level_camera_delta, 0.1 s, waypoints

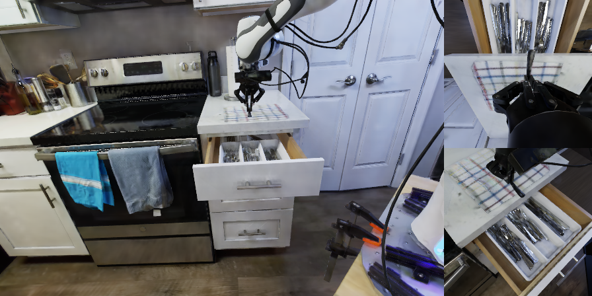R 102 269 926, 0 99 13, -100 -1 5, 10. Camera 318, -3 44 90, 100 7 0

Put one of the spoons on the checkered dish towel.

R499507543500500499490
